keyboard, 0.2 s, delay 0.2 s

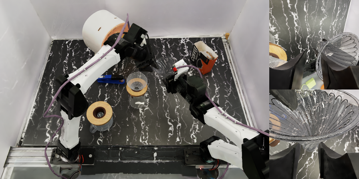R 126 761 522, -49 19 85, 86 -7 51, 35. L 60 716 552, 55 77 32, 81 -59 2, 29. Camera 952, -3 85 52, 100 4 0

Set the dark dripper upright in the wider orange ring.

R> r1 x35 L> d1 r2 x29
